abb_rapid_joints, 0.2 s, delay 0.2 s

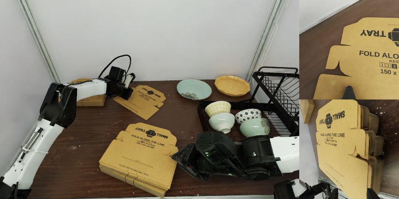R joints 74 66 31 -7 15 94, 132 -100 118, 45 61 -65, -25 -62 -75, 39. L joints -25 154 129 -19 2 10, 616 114 19, 63 -32 -70, -54 -83 -11, 0. Camera -191 -15 654, 76 1 -65, 0 -100 -2
T_ROB_R: MoveAbsJ [74.2,66.2,30.8,-7.2,14.9,94.4], vmax, fine, tool0;
T_ROB_R: g_MoveTo 39.3;
T_ROB_L: MoveAbsJ [-24.6,154.4,129.0,-19.1,1.8,10.4], vmax, fine, tool0;
T_ROB_L: g_MoveTo 0.0;

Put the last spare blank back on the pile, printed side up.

T_ROB_R: g_MoveTo 40.3;
T_ROB_L: MoveAbsJ [-24.5,153.5,126.7,-18.9,3.4,10.4], vmax, fine, tool0;
